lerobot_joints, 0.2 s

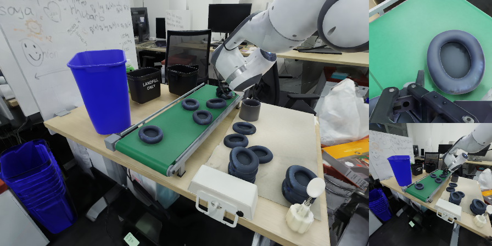R joints 15 56 -23 -85 92 178 114, 804 -161 100, 68 -20 -71, -29 -96 -1, 89. Camera 180 481 465, 72 -45 -53, -53 -85 0
{"j1.pos": 14.7, "j2.pos": 56.1, "j3.pos": -23.2, "j4.pos": -84.6, "j5.pos": 91.6, "j6.pos": 177.6, "j7.pos": 114.1, "grip.pos": 100}

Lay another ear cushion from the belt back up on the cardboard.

{"j1.pos": 14.9, "j2.pos": 60.8, "j3.pos": -24.5, "j4.pos": -80.0, "j5.pos": 86.5, "j6.pos": 178.2, "j7.pos": 121.7, "grip.pos": 100}
